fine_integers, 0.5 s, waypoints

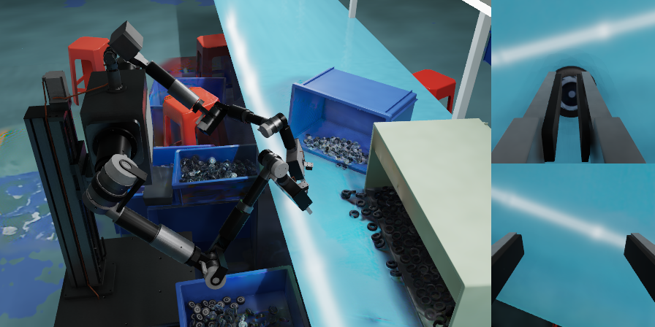R 588 -213 96, 50 19 -85, 36 -93 0, 57. L 640 -20 39, 33 -8 -94, -24 -97 0, 8. Camera 212 -1491 1172, 11 82 -56, 99 -14 0
58798,-21254,9642,-28731,-5300,-8290,5661,64000,-2034,3853,30348,-3735,5337,795

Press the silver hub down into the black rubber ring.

58804,-21256,9638,-28714,-5294,-8248,5531,64106,-2042,2270,30409,-3647,5195,618
